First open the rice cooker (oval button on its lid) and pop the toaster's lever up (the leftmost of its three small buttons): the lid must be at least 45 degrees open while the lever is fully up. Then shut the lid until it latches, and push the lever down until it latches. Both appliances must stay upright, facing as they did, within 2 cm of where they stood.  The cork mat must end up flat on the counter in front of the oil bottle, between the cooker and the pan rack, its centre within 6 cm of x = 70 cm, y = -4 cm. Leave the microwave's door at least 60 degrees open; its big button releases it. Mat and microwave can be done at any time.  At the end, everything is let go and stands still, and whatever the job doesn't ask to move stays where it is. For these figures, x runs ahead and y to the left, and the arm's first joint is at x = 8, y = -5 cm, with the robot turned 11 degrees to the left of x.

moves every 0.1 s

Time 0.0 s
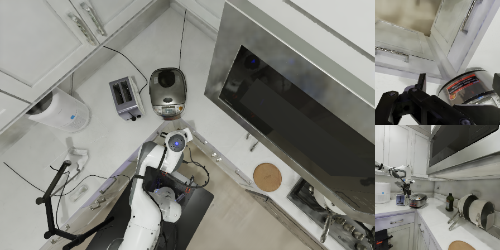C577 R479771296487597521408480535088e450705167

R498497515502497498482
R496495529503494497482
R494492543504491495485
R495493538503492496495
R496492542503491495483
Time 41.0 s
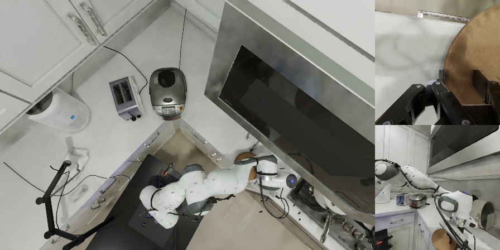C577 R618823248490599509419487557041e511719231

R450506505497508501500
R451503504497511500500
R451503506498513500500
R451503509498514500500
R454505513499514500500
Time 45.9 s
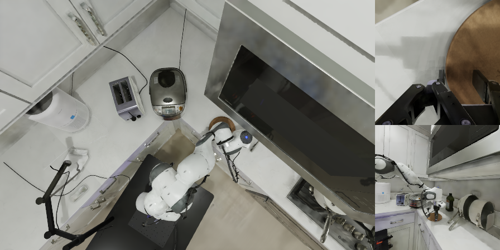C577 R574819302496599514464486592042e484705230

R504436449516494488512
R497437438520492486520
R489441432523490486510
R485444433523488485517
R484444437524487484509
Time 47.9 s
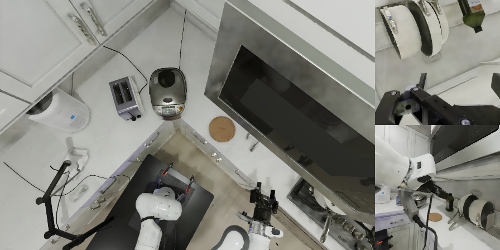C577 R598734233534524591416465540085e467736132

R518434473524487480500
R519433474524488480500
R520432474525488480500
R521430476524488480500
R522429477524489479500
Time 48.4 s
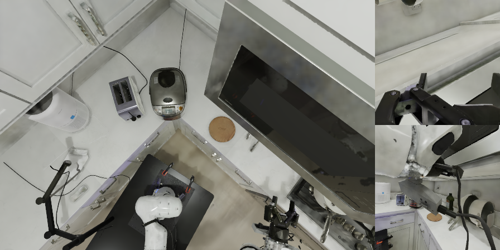C577 R606710223526493596406475523085e482751127

R523427481523490480500
R522424484522490480500
R521421492520491482500
R520420498518492483500
R520420504517493485500
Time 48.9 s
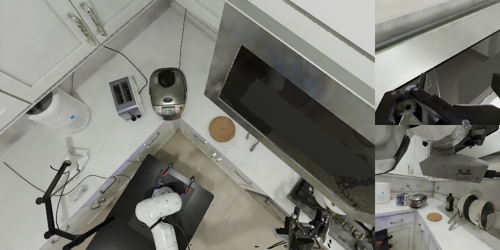C577 R615683219513466593401489510085e502758133

R520420508515494485500e556485543
R514444506511495489500e539486534
R510467504506498492500
R504485501501499494500
R500493498499500495500
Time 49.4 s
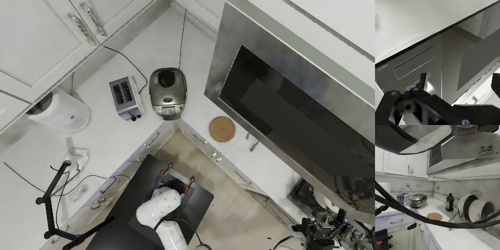C577 R620667221505454589400496504085e514756142

R498497498499501496500
R498498500499501497500
R498499503
R498501504
R500502503
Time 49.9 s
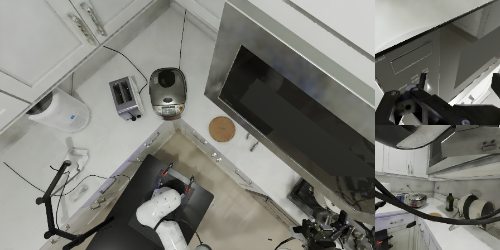C577 R619665220504454589400499504085e514755142

R501503501
R501503500
R501502499
hold
hold
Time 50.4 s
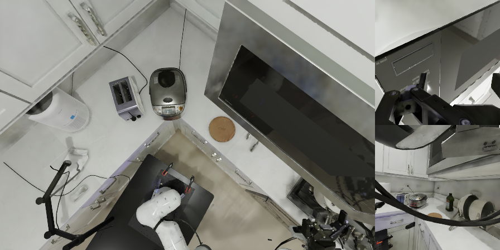C577 R619666220505455589400499505085e514754142

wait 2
R500499504
R500498506
R500498508
R501497509
R502497511
R503497511
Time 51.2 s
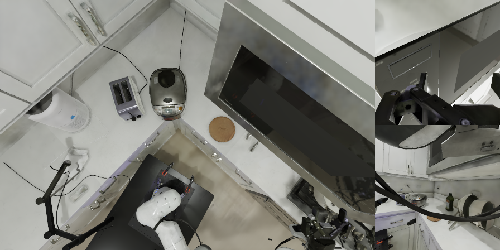C577 R619665222504456590400499504085e514753143

R504496511
R505496511
R506495509
R507495509
R509495509
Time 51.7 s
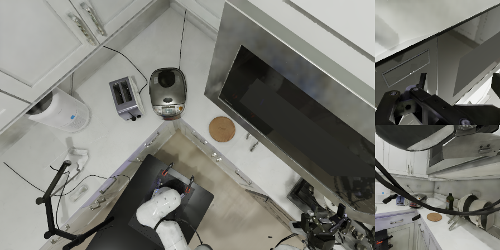C577 R618665226503456590400500503085e515753144

R510495508
R511496508
R512496508
R512496507
R512495507
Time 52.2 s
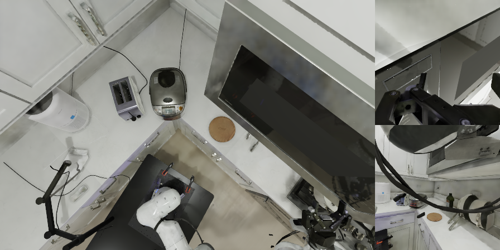C577 R620665228503456590400500503085e516752145

R513495508
R512495507
R512496507
R512496508
R512496507
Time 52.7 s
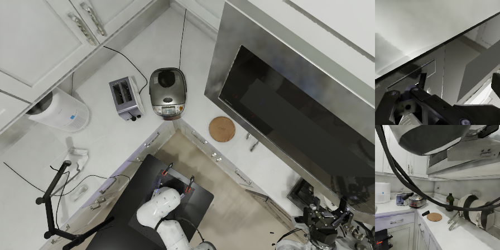C577 R621665230503456590400500503085e518752147

R512496507
R513496509
R513497509
R514497511
R515497513
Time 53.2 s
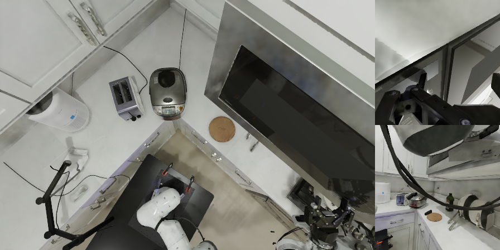C577 R622665231503455590400500503085e518752148

R514497512
R515497513
R515497514
R500500500500500500500
hold
